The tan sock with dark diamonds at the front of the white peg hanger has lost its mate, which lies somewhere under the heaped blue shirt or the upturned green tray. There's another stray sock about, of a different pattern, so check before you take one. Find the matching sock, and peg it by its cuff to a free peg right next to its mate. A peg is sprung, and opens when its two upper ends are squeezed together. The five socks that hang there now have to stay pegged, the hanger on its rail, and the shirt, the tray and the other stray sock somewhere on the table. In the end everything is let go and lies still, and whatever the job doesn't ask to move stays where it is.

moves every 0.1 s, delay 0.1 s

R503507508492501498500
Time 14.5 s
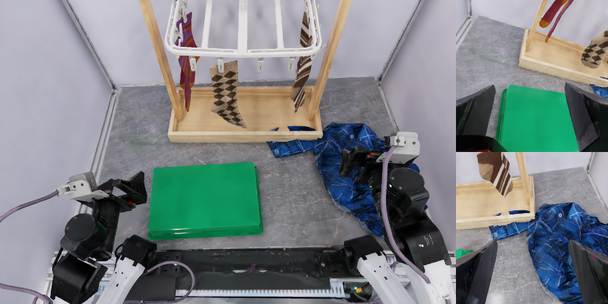C559 R577657346505516599599510494085 L427661334497507600595470505084

R505514516484503496500
R508520522477504494500
R508517523476503494500
R510512520478503496495
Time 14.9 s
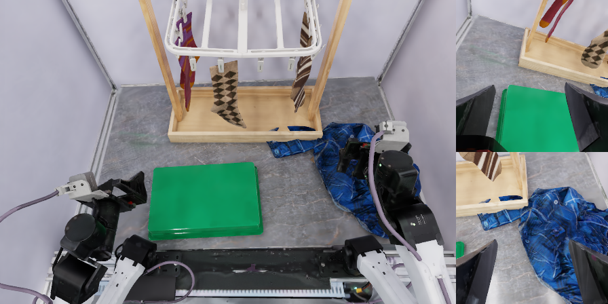C559 R578664350508531595599505490085 L427661334497507600595470505084

R513510518479503497495
R514511517479502498494
R514514517479502499500
R515517515478502500500
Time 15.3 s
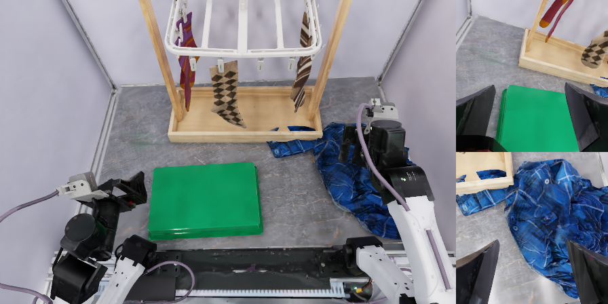C559 R582674358515559580599497484079 L427661334497507600595470505084

R515517514478502501500
R517518512478503503500
R518517511479503504500
R519520509479503505495
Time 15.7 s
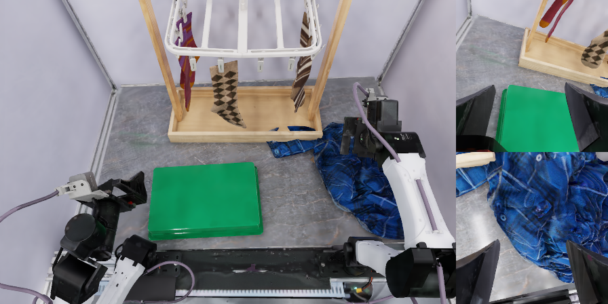C559 R588685364516579559598494481079 L427661334497507600595470505084

R519522508478503506495
R518521506480503507495
R516517504482503507500
R513512501486502506500
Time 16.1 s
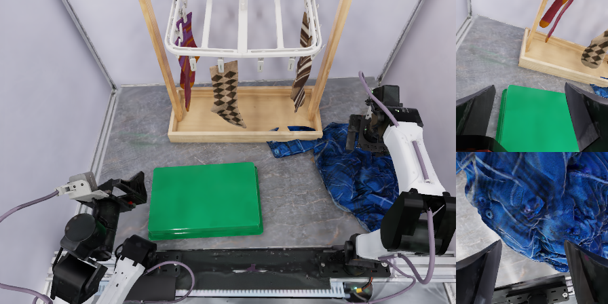C559 R594696366513592537597495477073 L427661334497507600595470505084

R508502500492501504500
R506499499494500504500
R506497500495500503500
R507498501495501503500
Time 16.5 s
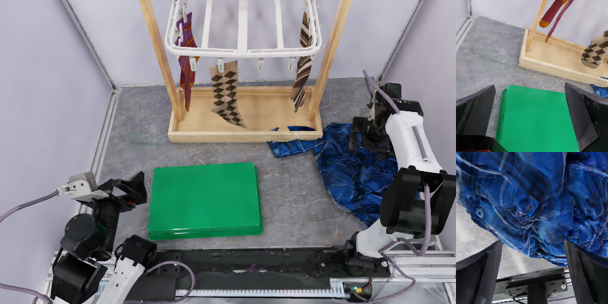C559 R597702366509596525597497475073 L427661334497507600595470505084

R507500501495501503500
R506499500495501503500
R506497501496501503500
R506497502496501502500
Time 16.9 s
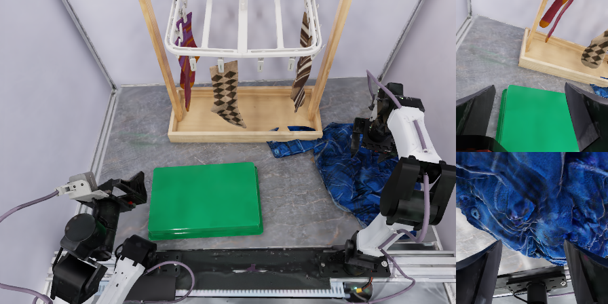C559 R598705366507598519596498474073 L427661334497507600595470505084

R506497501496501502500
R504495500497500501500
R503492499
R502490499
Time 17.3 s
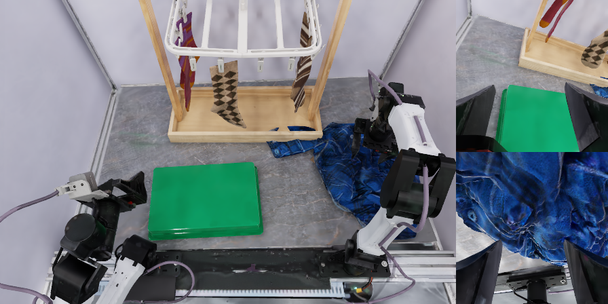C559 R600707367505599514596499473073 L427661334497507600595470505084

R502489500
R502489501
R502489501
R502491501
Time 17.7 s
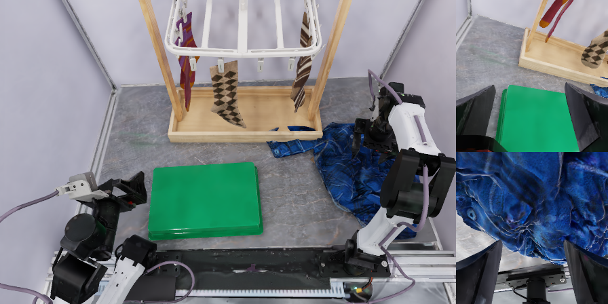C559 R600706367505599514596499473073 L427661334497507600595470505084

R501495499
R500498498
hold
hold
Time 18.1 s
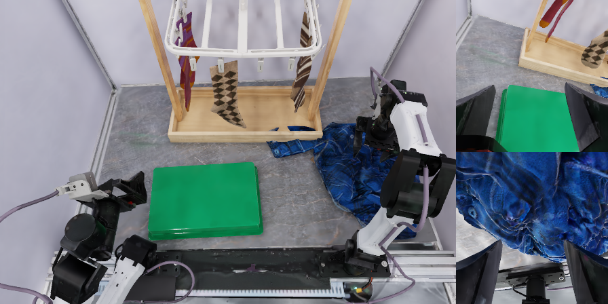C559 R600705367505599514596499473073 L427661334497507600595470505084

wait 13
R498500502
R496502504
R495503505
R494505505
R492506505
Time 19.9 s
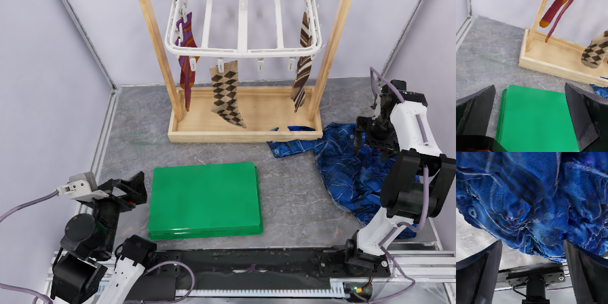C559 R600705367505599514596499473073 L427661334497507600595470505084

R492507505
R492510504
R494513503
R495514502
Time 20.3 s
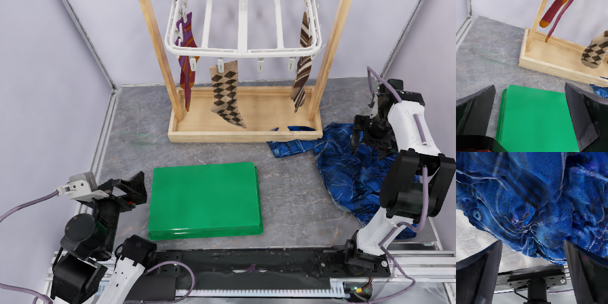C559 R599705369505599516597499474073 L427661334497507600595470505084

R495517500
R495520499497501501500
R495521497496501501500
R495524495495501502500
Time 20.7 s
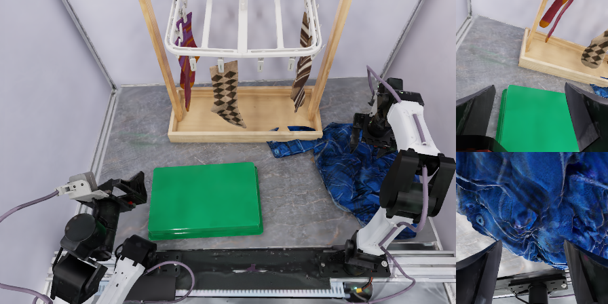C559 R599705371506598519596500474073 L427661334497507600595470505084

R495526494494501502500
R495526494494501502500
R496528494494501501500
R496528494494501501500
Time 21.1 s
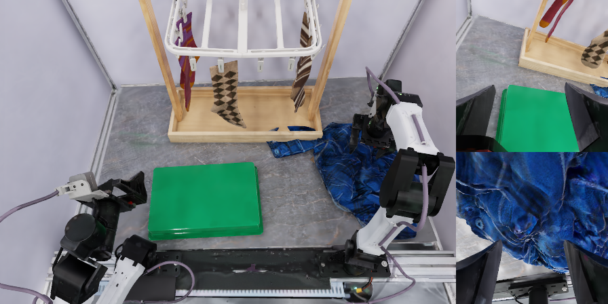C559 R599707371506598520596500474073 L427661334497507600595470505084

R496527494494501501500
R496527495494501502500
R495528495494501502500
R495528494494501502500
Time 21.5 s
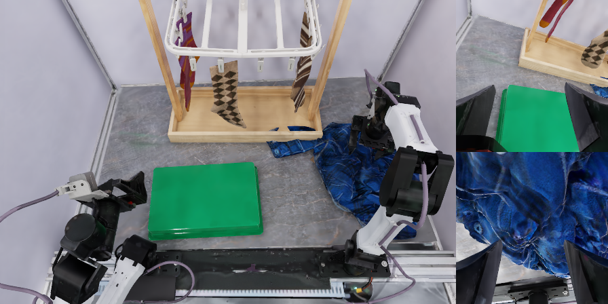C559 R599709372506598520596500474073 L427661334497507600595470505084

R495528493494501501500
R496528493494501501500
R496527493494501501500
R495527493494501502500
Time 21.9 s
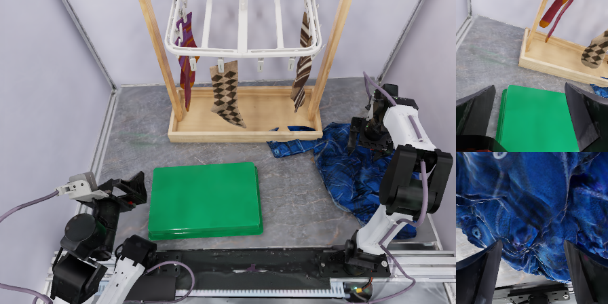C559 R599712372506598520596500473073 L427661334497507600595470505084

R495528493494501502500
R495527492494501502500
R496528492494501501500
R496528492494501501500
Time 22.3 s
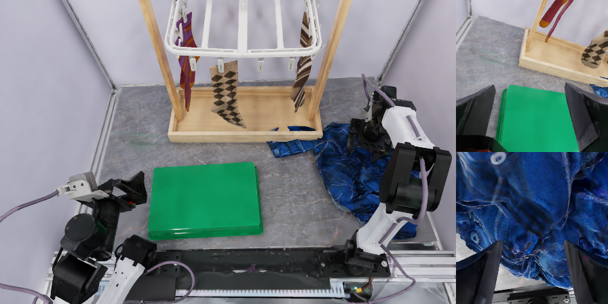C559 R599714373506598520596500473073 L427661334497507600595470505084

R496528492494501501500
R495529492494501502500
R495531492494501502500
R495532492494501502500
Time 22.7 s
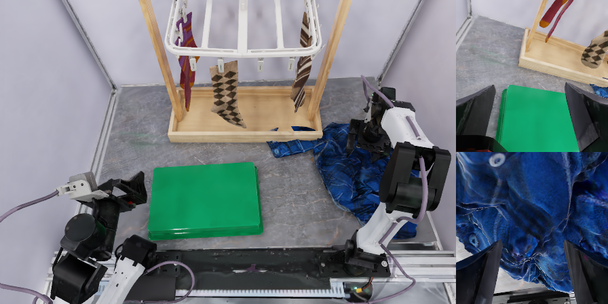C559 R599716373506598520596500473073 L427661334497507600595470505084

R500500500500500500500
R500500500
hold
R498502499
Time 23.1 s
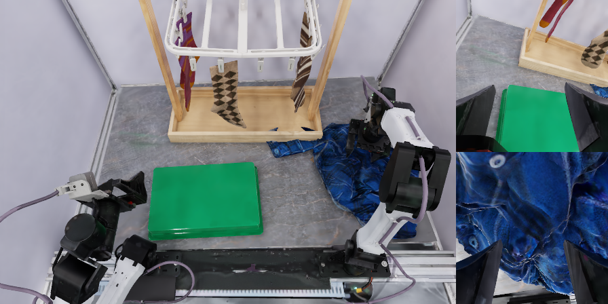C559 R599716374506598521596500473073 L427661334497507600595470505084

R498504499499500500460
R498505499499500500460
R498506498499500500460
R499506497498500500465
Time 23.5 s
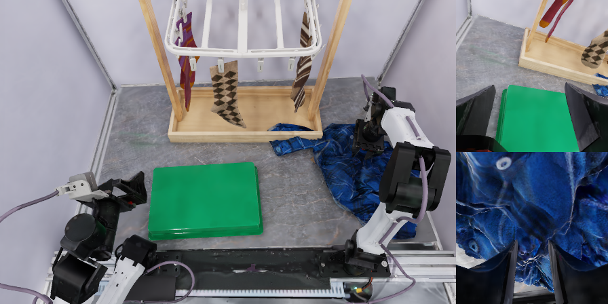C559 R599716374505597522596501474033 L427661334497507600595470505084

R500506497498500500470
R499506497498500500486
R499507497498500500492
R498506497498500500492
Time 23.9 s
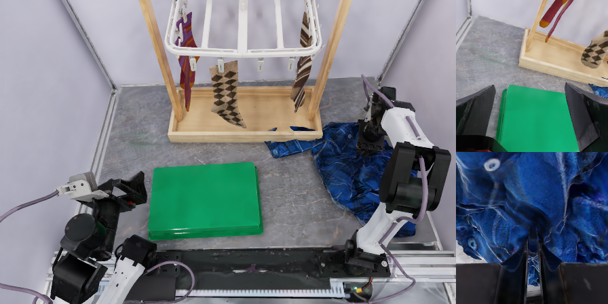C559 R599716374506597522596500473009 L427661334497507600595470505084

R499506497498500500492
R499506497
R499506497
R499506497
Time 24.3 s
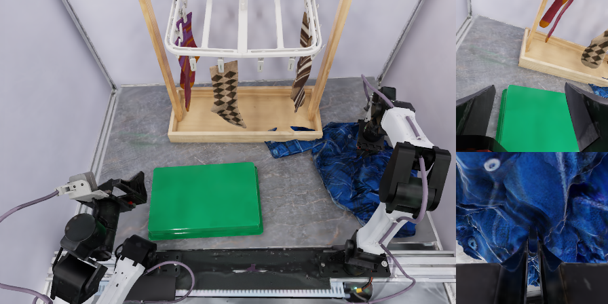C559 R599716374506597522596500473009 L427661334497507600595470505084

R499506497
R499505497
R499504497
R499503497
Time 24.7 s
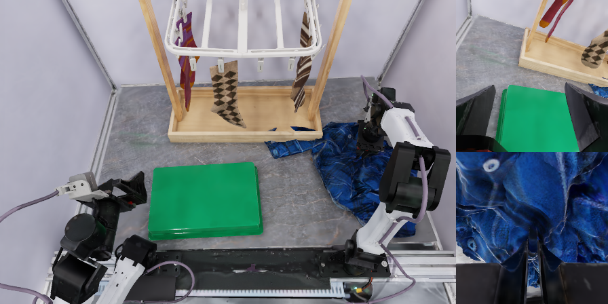C559 R599716374506597522596500473009 L427661334497507600595470505084

R499502497
R499502497
R499501497
R499501497
R499501497
R499501497
R499501497
R499501497
R499501497
R499501498
R499501498
R499500498
R499500498
R499492495501500500492
R498483493
R497474491504500499492
R497466489505500499492
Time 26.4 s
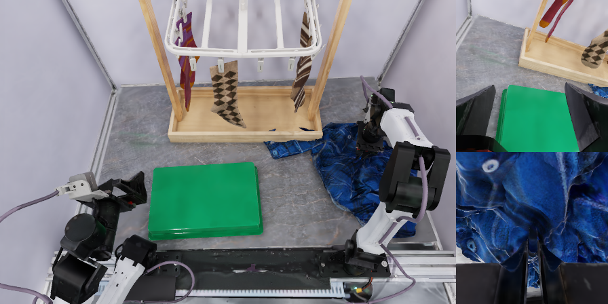C559 R599717373506598521596500474009 L427661334497507600595470505084

R497459490508500498492
R499455494510501498492
R499455496511501498492
R500455497511501498492
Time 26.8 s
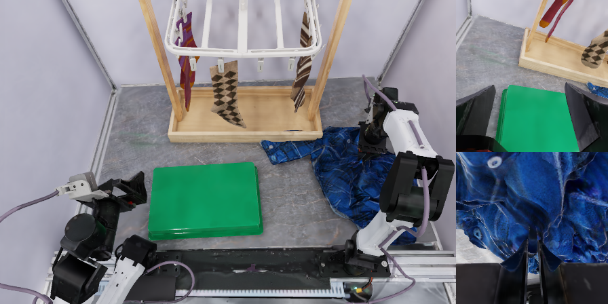C559 R597711369506598520597500474009 L427661334497507600595470505084

R500453500512501497492
R501450502514501497492
R502456507514501497492
R503461511514501497492
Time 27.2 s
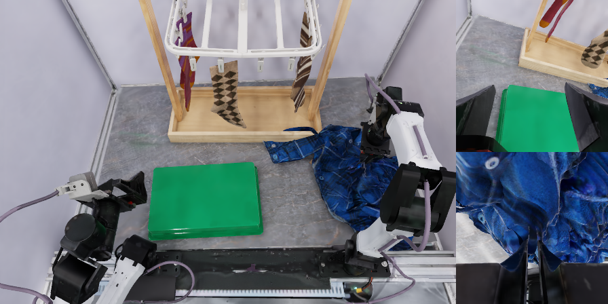C559 R596704363506598521597500475009 L427661334497507600595470505084

R504468514513501497492
R504472516512501498492
R505472516512501498492
R505472516512501498492
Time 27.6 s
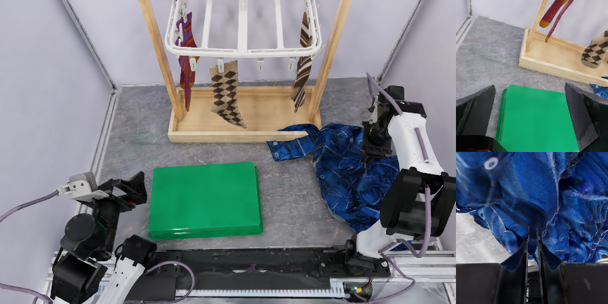C559 R596702363506597522597500475009 L427661334497507600595470505084

R504474516512501498492
R504480513510501498492
R503488510507501499492
R502497507504501499492
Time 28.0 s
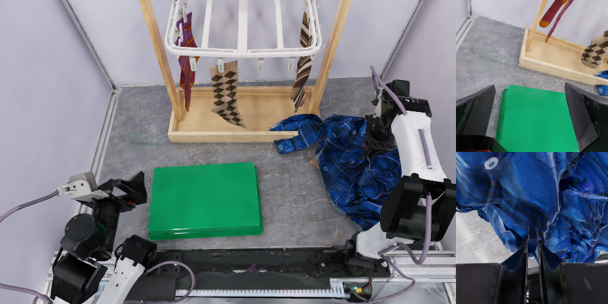C559 R596695365508595529597500475009 L427661334497507600595470505084

R501501506
R501501505
R501502504
R501502503
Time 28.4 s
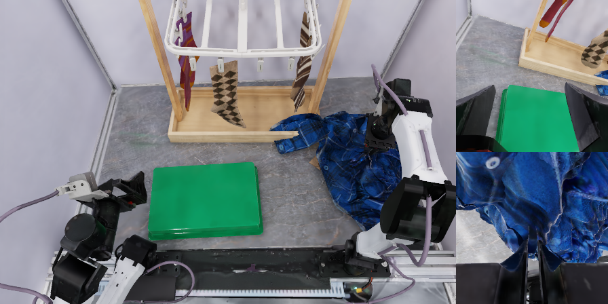C559 R597694366508595532597500474009 L427661334497507600595470505084

R501502502
R500502500
R500503500
R500503499
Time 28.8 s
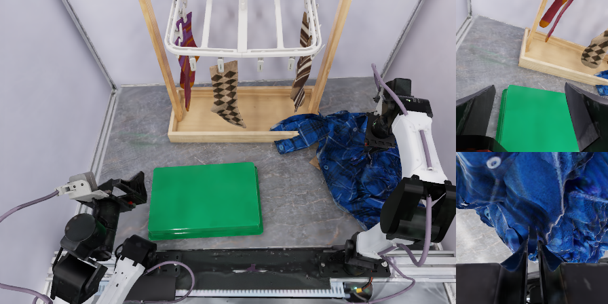C559 R597694367508594533597500474009 L427661334497507600595470505084

R500503499
R500503499
R500503499
R500503499
R500503499
R500503499
R500503498
R499487494501500500492
R498472490504500499492
R498457485506500498492
R497442482509500498492
R498432481511500497492
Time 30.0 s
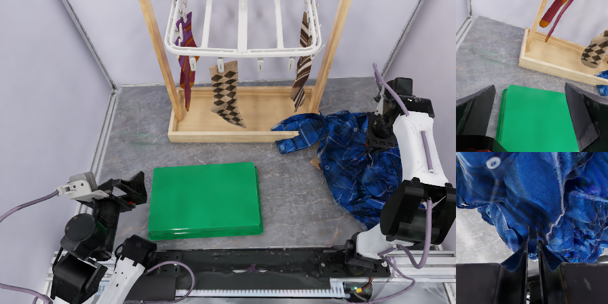C559 R596691366509594534597500474009 L427661334497507600595470505084

R498433480511500497492
R498438478509500497492
R498442476507500498492
R499459480504500498492
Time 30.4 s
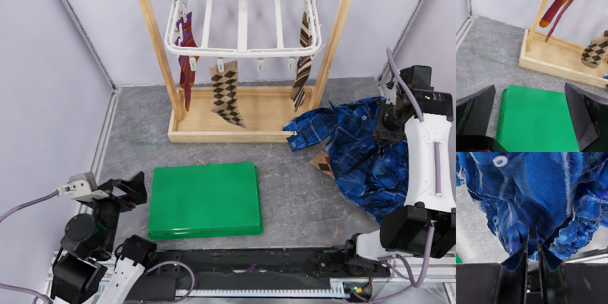C559 R596672363511589545597501474009 L427661334497507600595470505084

R500474483
R499489486
R500493489
R501492492
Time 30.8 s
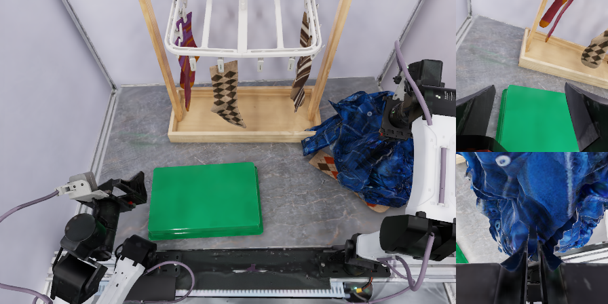C559 R595666360512588547597501474009 L427661334497507600595470505084

R501491494
R501491495
R501492497
R501494498
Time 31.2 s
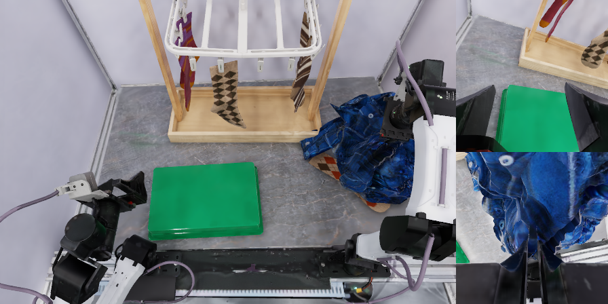C559 R595665359512588546596501473009 L427661334497507600595470505084

R501497499
hold
hold
hold
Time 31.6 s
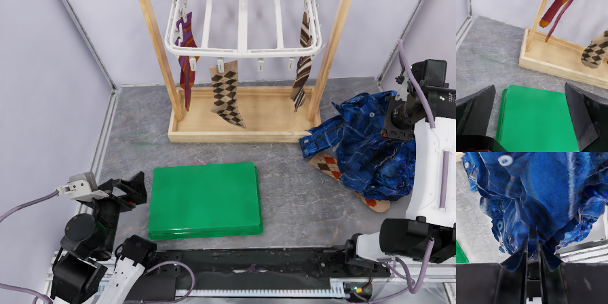C559 R595664358512587547597500474009 L427661334497507600595470505084

hold
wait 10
R507514503498500501492
R514527505496500502492
R515533505495500502492
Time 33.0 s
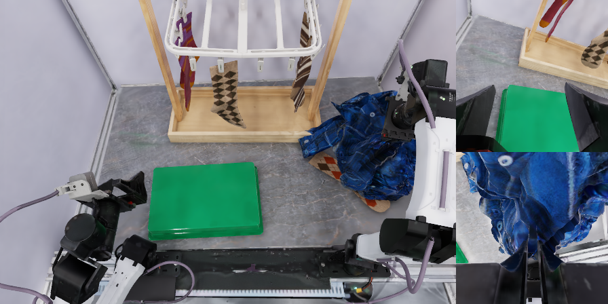C559 R597664358513587547596500473009 L427661334497507600595470505084

R515541505493499503492
R513544505492498503492
R511541504492497503492
R510546504490497504492
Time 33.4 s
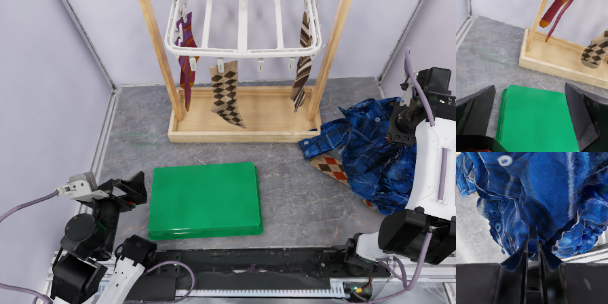C559 R603673360514588544596499471009 L427661334497507600595470505084

R509547506490497505492
R506540505492497505492
R504544505491498505492
R503546504491498505492
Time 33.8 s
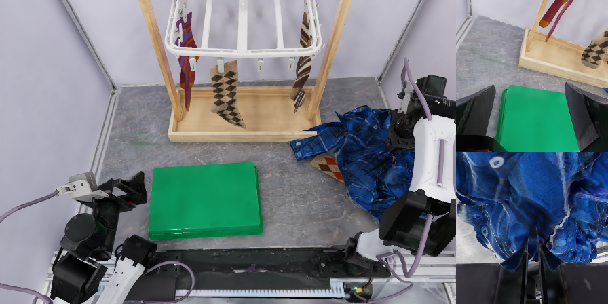C559 R607685361512592538596498472009 L427661334497507600595470505084

R500539502492498505492
R499543501490498505492
R498541501490498505492
R497538500491499505492
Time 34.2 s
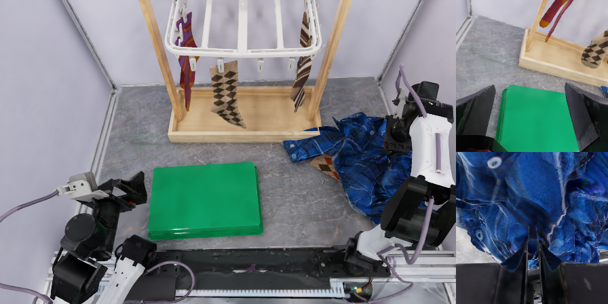C559 R609693363511594533596499472009 L427661334497507600595470505084

R496537498491499505492
R495533496492499504492
R495530496493499504492
R495527495493499504492
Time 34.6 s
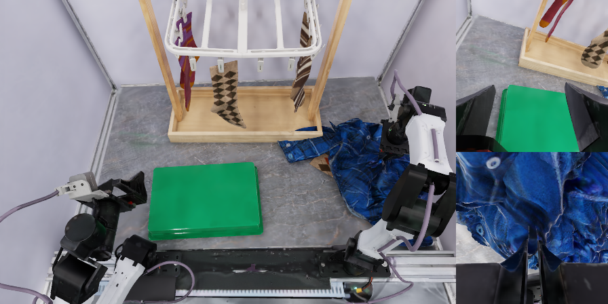C559 R610702365509596528596499473009 L427661334497507600595470505084

R494525495494499504492
R493523493494499503492
R493523492494499503492
R493523491494499503492
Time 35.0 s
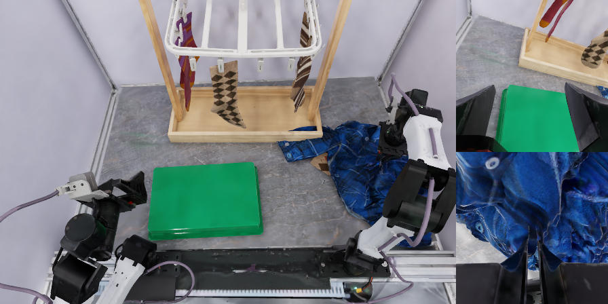C559 R610706366508596528596499473009 L427661334497507600595470505084

R493523491494499504492
R492522490494499504492
R492519490493499504492
R492517489493499504492
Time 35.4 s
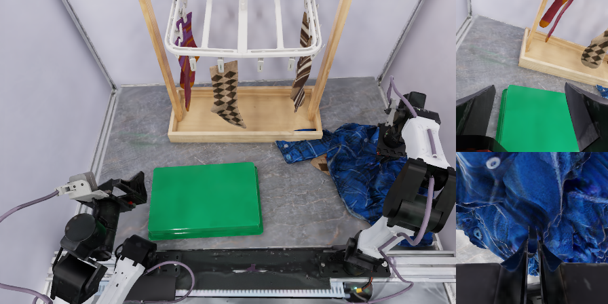C559 R610709366509596528596499473009 L427661334497507600595470505084

R492515489493499504492
R491514489493499504492
R491514489493499504492
R492513489493499504492
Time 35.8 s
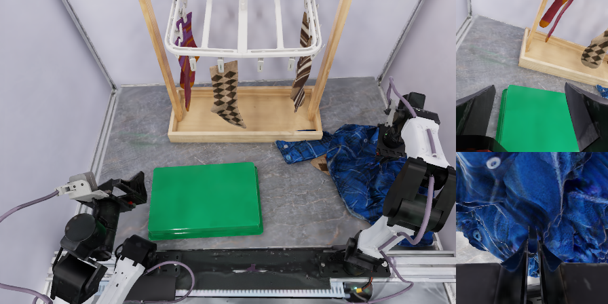C559 R610710367508596528596499473009 L427661334497507600595470505084

R493510489494499503492
R495505491496499502492
R496502493497499501492
R497500495
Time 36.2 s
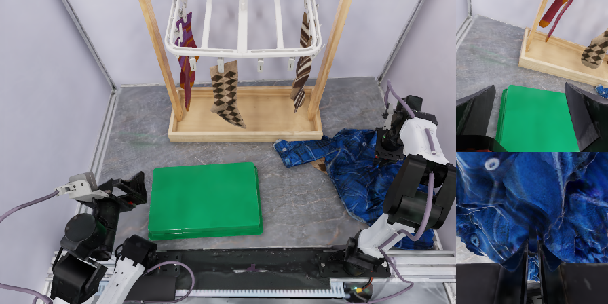C559 R609713365507597524596500473009 L427661334497507600595470505084

R497499496
R498499498
R498499499
hold
